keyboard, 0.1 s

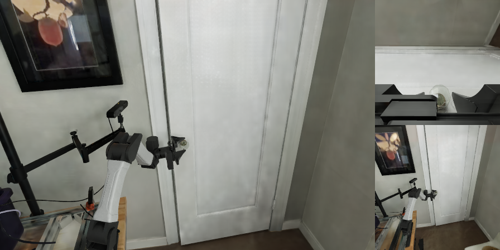R -50 543 983, 95 0 31, 0 100 -1, 74. Camera 667, -2 40 92, 100 5 0

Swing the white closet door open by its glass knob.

-
